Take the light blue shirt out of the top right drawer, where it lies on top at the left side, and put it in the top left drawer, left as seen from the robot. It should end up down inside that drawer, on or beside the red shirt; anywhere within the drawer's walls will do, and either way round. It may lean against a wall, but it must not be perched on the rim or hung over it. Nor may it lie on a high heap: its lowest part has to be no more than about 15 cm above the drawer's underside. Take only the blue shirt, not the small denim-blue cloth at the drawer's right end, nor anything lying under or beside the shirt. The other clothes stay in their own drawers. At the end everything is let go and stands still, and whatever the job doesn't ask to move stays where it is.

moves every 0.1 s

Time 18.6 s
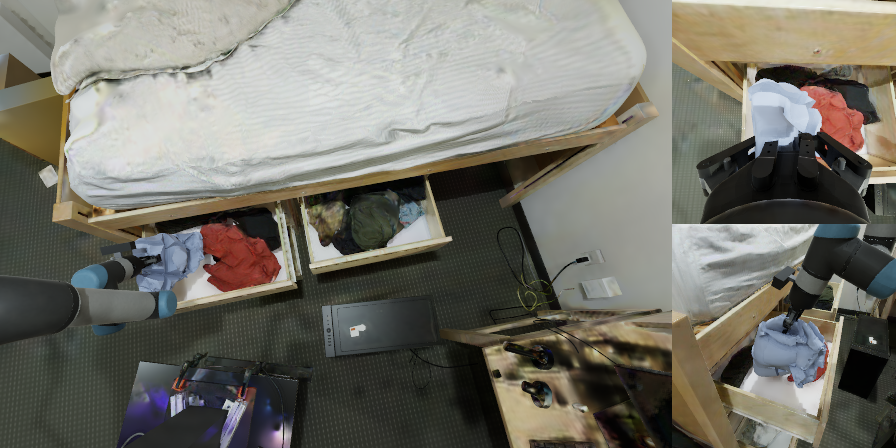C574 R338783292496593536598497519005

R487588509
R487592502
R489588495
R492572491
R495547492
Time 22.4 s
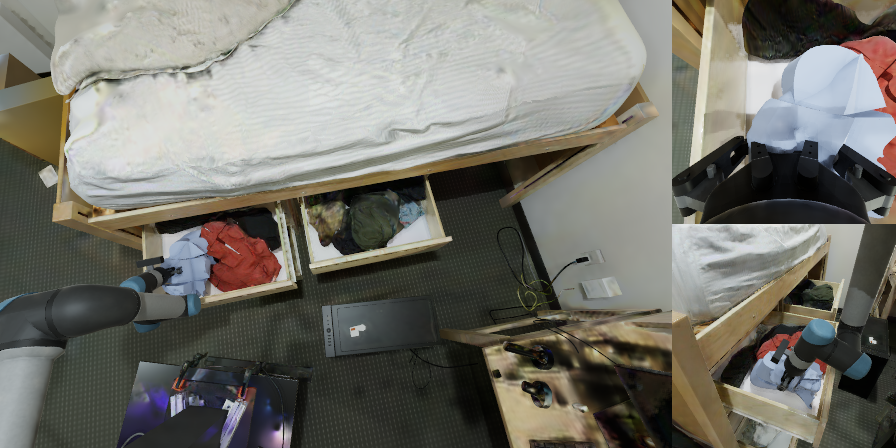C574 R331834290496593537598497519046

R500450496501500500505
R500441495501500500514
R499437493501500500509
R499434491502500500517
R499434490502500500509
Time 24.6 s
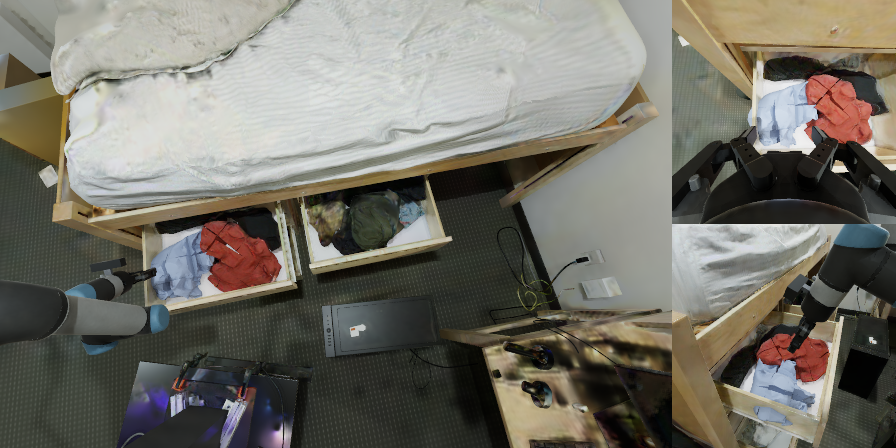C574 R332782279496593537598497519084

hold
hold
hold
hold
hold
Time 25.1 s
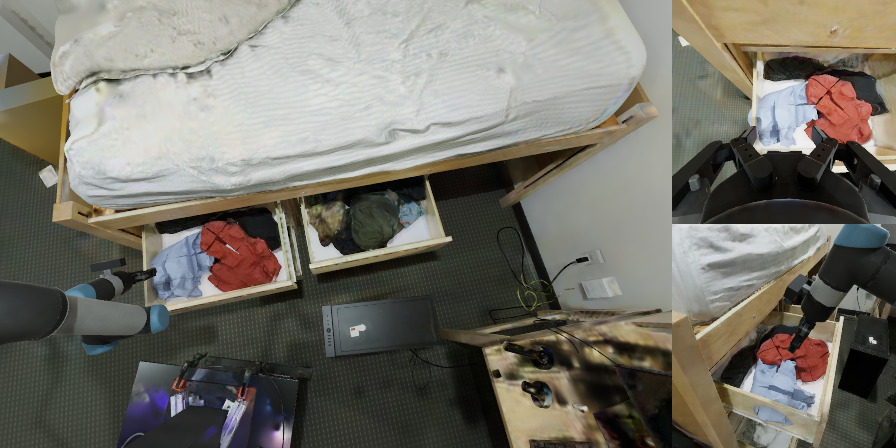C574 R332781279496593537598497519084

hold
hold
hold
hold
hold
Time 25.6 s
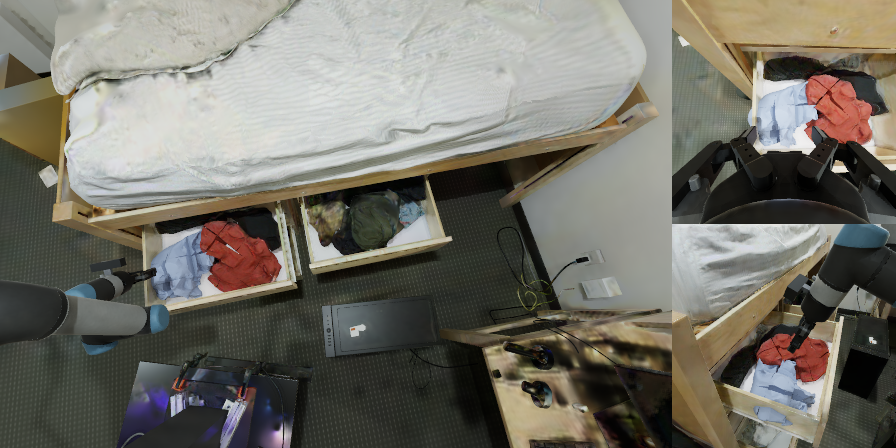C574 R332781279496593537598497519084

done
